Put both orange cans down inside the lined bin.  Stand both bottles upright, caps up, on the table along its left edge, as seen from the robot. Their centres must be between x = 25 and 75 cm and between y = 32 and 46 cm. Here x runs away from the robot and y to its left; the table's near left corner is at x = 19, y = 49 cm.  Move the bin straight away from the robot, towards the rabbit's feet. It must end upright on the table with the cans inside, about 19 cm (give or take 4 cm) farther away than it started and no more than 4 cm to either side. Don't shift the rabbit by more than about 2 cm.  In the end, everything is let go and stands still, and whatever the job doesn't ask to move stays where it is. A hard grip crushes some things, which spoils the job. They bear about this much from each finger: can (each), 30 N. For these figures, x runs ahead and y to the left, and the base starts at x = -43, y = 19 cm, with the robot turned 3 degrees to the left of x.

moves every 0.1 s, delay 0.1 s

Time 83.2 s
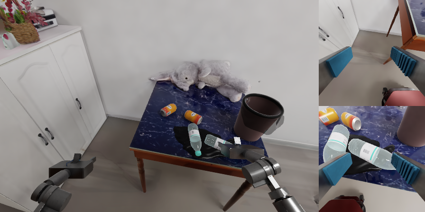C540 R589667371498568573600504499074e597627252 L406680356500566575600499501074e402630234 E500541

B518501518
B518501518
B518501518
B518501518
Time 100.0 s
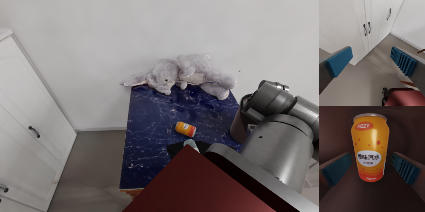C546 R626675381492599509558511419073e604608318 L347677247446566552569499572074e431626159 E454546

R506439494491500493500
R504436498494500496500
R501434500
R496436502
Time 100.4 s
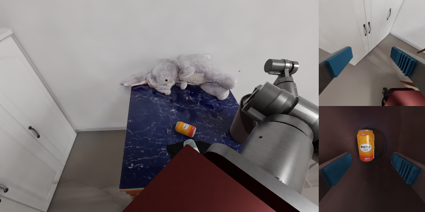C546 R628649378499600499558499419073e609600326 L347677247446566552569499572074e431626159 E454546

R493438504
R483451510501501500500
R473463516501504500500
R459477523501508500500
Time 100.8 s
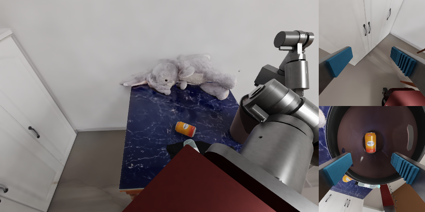C546 R623625382500600499556500417073e611590335 L347677247446566552569499572074e431626159 E454546

R450489527500511500500e482491524
R444499529500515500500e475496524
R441506528500519500500
R440511526500519500500
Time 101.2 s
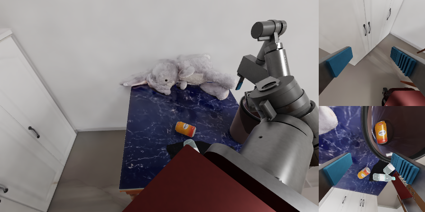C546 R601621393501600499536499407073e601587346 L347677246446566552569499572074e431626159 E454546

R440516523500519500500
R440523518500520500500
R441527514501520501500
R444534507500519501500
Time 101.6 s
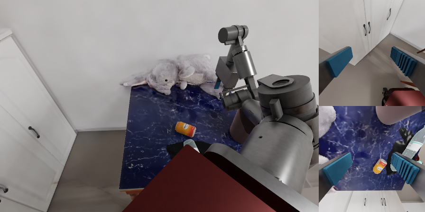C546 R575630402500600500504500400073e582592352 L347677246446566552569499572074e431626159 E454546

R446539501500519500500
R452542489500519500500
R457546479499519500500
R465547471499516500500
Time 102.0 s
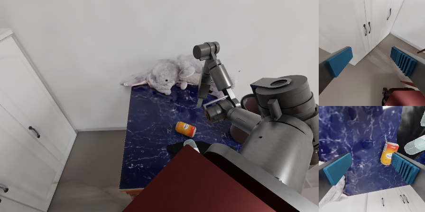C546 R553647400500600500473500404073e567603347 L347677246446566552569499572074e431626159 E454546

R471546466500512500500
R480540468500508500500
R485533470500504500500
R491521479
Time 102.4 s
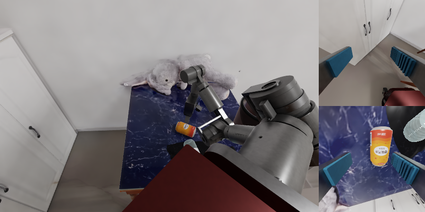C546 R542663388500600500458500409073e562614335 L347677246446566552569499572074e431626159 E454546

R495513487
R498506494
R500501498
hold
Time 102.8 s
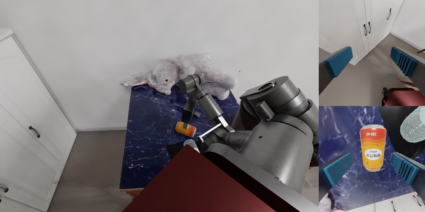C546 R540669383500600500456500410073e562618328 L347677246446566552569499572074e431626159 E454546

hold
R499507499
R498513498
R499524498
R499534498
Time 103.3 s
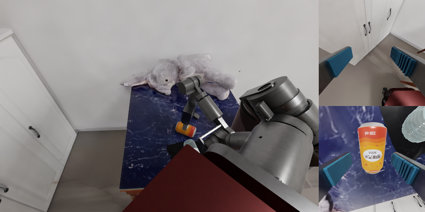C546 R540672382500600501456500410073e562618327 L347677246446566552569499572074e431626159 E454546

R500528498
R500518499
R500512500
R500510500
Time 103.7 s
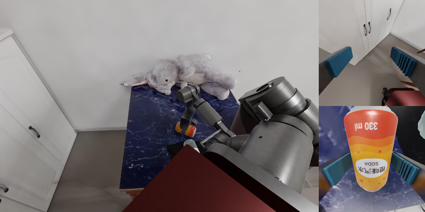C546 R539684382500600501456500410073e563620324 L347677246446566552569499572074e431626159 E454546

R500505500
hold
hold
hold
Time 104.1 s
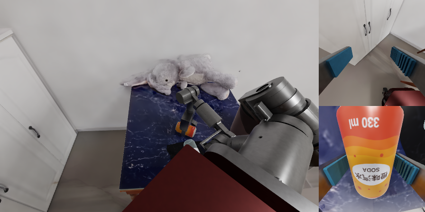C546 R539686382500600500456500410073e563620323 L347677246446566552569499572074e431626159 E454546

R500501500499500500495
R500501500499500500495
R500500500500500500490
R500500500500500500490
R500494500500500500490
